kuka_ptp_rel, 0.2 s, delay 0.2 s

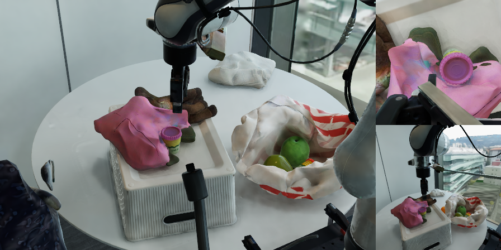R joints 2 4 15 -127 0 133 -41, 513 166 296, 0 2 -100, -86 52 2, 69. Camera -501 641 1017, 73 -36 -57, -44 -90 0

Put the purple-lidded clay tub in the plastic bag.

PTP_REL {A1 -0.05, A2 -0.09, A3 -0.04, A4 -0.13, A5 0.13, A6 0.05, A7 -0.20}
GRIP(68.8)
